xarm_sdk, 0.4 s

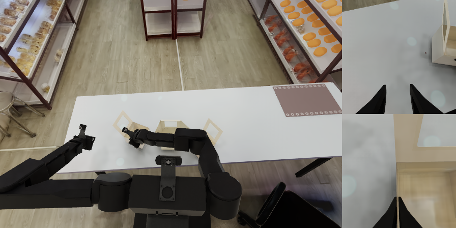R 395 261 85, 22 55 -80, 94 -35 2, 2. L 345 468 203, 71 -13 -70, -18 -98 0, 33. Camera -176 -31 1240, 56 4 -83, 4 -100 -2
right.set_servo_cartesian([395.1, 260.6, 85.4, 178.9, -36.5, 70.2])
right.set_gripper_position(20)
left.set_servo_cartesian([345.4, 468.3, 202.6, 179.9, -45.9, -10.1])
left.set_gripper_position(283)

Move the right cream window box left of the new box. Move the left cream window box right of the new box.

right.set_servo_cartesian([389.0, 259.9, 68.6, 179.5, -36.2, 70.0])
right.set_gripper_position(14)
left.set_servo_cartesian([345.4, 468.3, 202.4, 180.0, -45.9, -10.1])
left.set_gripper_position(287)
